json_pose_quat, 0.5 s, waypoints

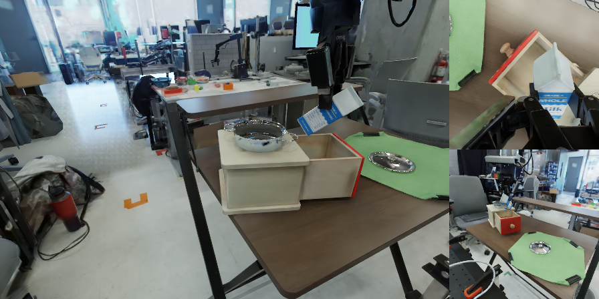R 580 138 189, -15 -4 -99, -44 90 3, 37. Camera 270 452 300, 84 -30 -46, -35 -94 -2
{"arm": {"position": [0.580, 0.138, 0.189], "rotation": [0.078, 0.225, -0.971, 0.002], "gripper": 0.037}}

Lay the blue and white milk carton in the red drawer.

{"arm": {"position": [0.575, 0.130, 0.180], "rotation": [0.068, 0.270, -0.960, 0.017], "gripper": 0.000}}
